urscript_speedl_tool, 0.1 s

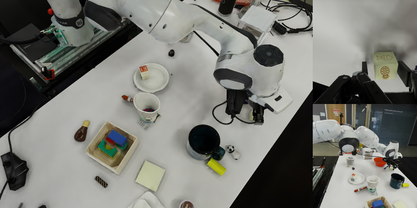R 373 742 342, 29 96 -5, 18 0 98, 50. Camera 764, -1 88 47, 100 1 0

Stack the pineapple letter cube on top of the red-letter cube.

speedl(in_tool([-0.010, -0.001, 0.013, 0.02, -0.02, 0.00]), a=5)
rq_move(124)
